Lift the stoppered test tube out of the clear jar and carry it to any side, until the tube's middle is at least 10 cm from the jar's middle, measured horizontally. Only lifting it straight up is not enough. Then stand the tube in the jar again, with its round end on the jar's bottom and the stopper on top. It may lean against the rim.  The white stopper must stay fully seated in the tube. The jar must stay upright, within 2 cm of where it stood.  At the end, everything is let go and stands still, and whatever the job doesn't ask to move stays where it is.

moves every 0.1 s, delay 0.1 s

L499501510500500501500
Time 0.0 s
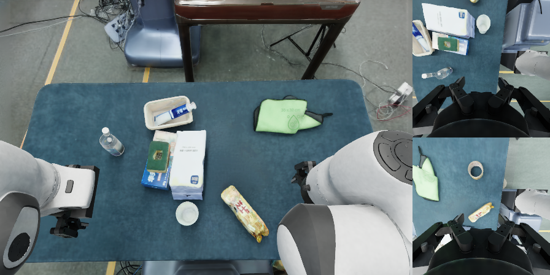C567 R554644270500600498505498400085e558558153 L428644267499600497503497400085e432557151

L498502519501500502500
L497505538501500505494
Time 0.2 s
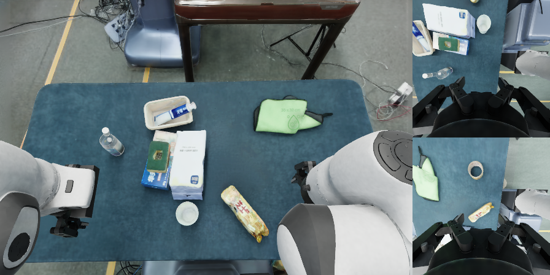C567 R554644270500600498505498400085e558558153 L428643268499600498503498400085e432557151

L495509555501500508494
L494513569500500510490
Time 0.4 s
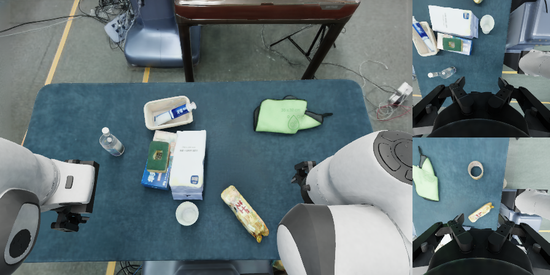C567 R554644270500600498505498400085e558558153 L428643272498600501503501400082e432556153

L493516577499500511495
L492518581498499512491
